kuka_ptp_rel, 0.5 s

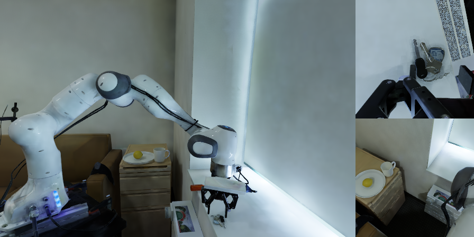R joints -39 51 -21 -85 21 128 -93, 381 -577 31, -4 5 -100, -41 91 7, 62. Camera -217 -832 496, 79 60 -14, 60 -80 0

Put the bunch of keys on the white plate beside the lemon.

PTP_REL {A1 -0.61, A2 1.27, A3 0.68, A4 0.74, A5 0.05, A6 0.41, A7 -0.14}
GRIP(61.9)
